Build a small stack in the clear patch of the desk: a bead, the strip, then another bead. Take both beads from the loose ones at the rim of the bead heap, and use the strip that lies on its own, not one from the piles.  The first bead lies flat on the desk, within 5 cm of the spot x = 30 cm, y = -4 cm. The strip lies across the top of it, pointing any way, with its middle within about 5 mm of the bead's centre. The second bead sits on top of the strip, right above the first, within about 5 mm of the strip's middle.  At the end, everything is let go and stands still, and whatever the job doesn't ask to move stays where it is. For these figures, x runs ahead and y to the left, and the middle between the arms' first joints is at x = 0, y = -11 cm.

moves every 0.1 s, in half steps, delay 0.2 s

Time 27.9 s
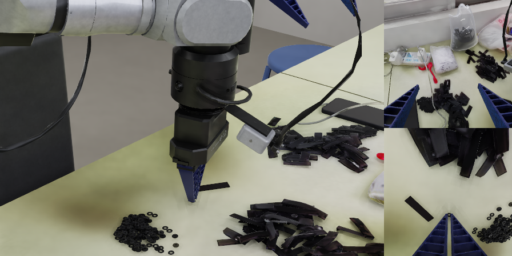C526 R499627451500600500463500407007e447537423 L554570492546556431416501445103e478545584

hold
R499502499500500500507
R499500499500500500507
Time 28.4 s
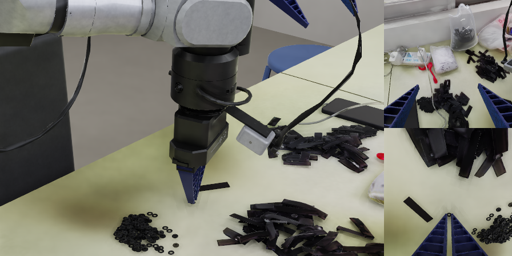C526 R499627450500600500462500407013e447537423 L554570492546556431416501445103e478545584

hold
hold
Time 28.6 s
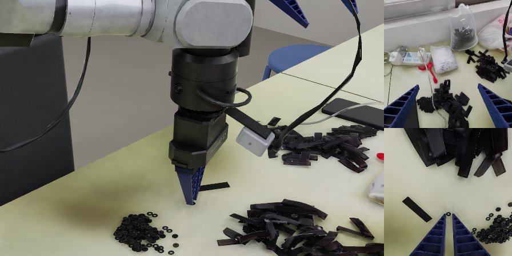C526 R498628450499600500462500407013e447537423 L554570492546556431416501445103e478545584

R501488501 L492510483502490509460
R500476500 L486520464506480516460
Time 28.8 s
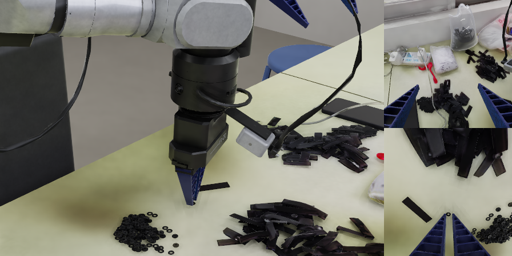C526 R498627451499600500462500407013e447537423 L554570492546557433418500443097e479546583

R492460488 L464528440507472526460
R487448480 L450538434510466532460
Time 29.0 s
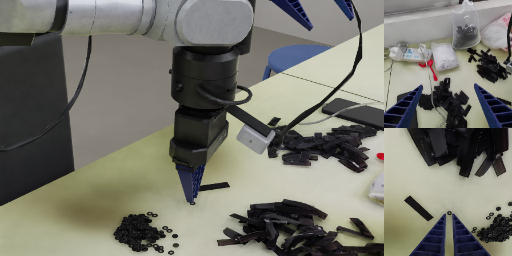C526 R498624450499600500463500407013e447536421 L552574488548563440424496435065e482550577

R471450459499492499500 L435546432510464534467
R456460443499482499500 L428554436511460536483
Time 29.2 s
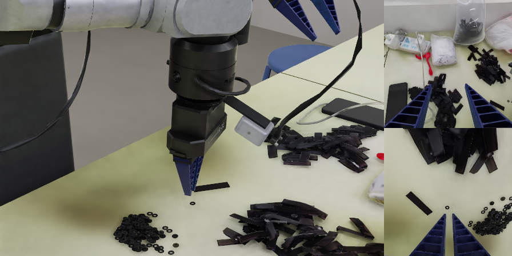C526 R497620449499600500462500407013e445535418 L549577484548570447432492427043e486555570

R443476433500474500500 L420558443513458537495
R443484435501472501500 L419560447513458540500
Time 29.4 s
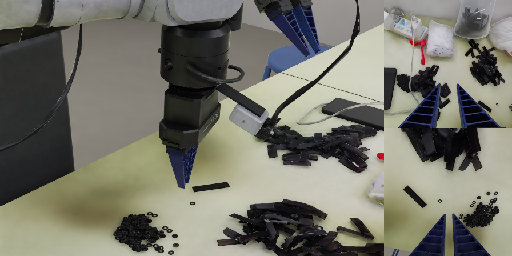C526 R493616443500600499468499405013e442533411 L542583479547578458446487417027e490561557

R442490431501472501500 L420564454513458540500e656434463
R442492431500472500500 L426572470520454539500e670406457
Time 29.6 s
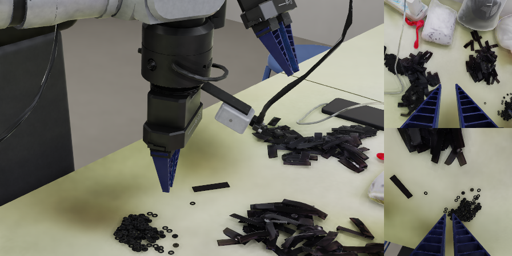C526 R486614434500600500481500402013e435531403 L532590472538587468465482408026e499560547

R442496431500474500500 L420584475522448542500e618432430
R442498434501472501500 L420590478525444545500e557468417
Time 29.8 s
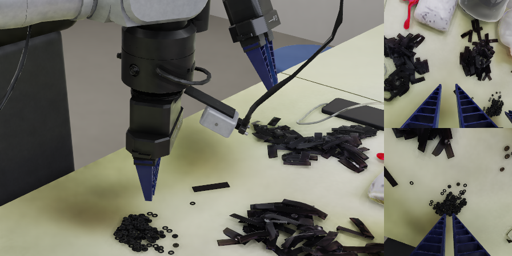C526 R480613426500600500491500400013e428530397 L524596468530593477480482404026e511555542

R445500437501474501500 L426590479524448543500e505502422
R447500440500476500500 L433582477518454540500
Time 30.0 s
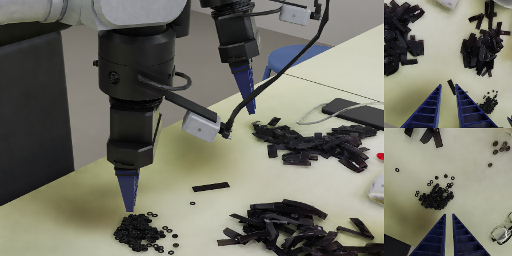C526 R476613421500600500499500400013e424528394 L518603467520597487498487401026e514553537

R458502454500482500500 L450576484512466527500
R469502466501488501500 L462570486508476517500
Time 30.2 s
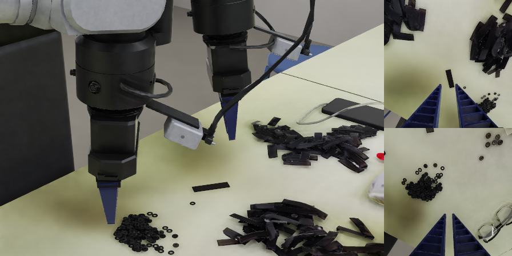C526 R471613415500600500508500400013e418526391 L510611464507600496516495401026e513554530

R484502485501494501500 L478554493505488509500e507494490
R493502493 L490538498e523484498
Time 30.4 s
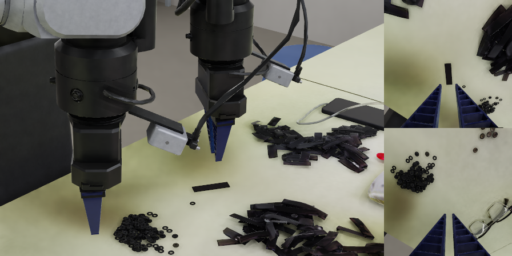C526 R467613411500600500513500401013e414524389 L506620462500600499526499403026e510556528

L504522502
L499516501
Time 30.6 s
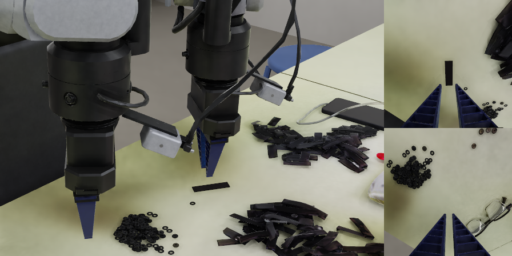C526 R467613411500600500514500401013e414524388 L505623462500600499526500404026e511555527

L500508500
L499504501e510492499
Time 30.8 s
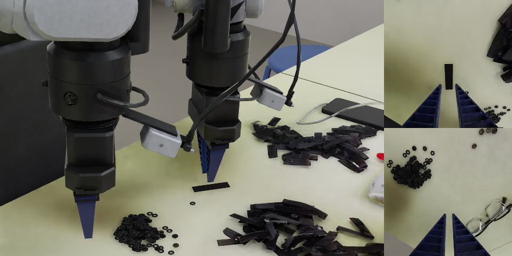C526 R467613411500600500514500401013e413524388 L505624462500600500527500404026e512555527

Le510492499
hold
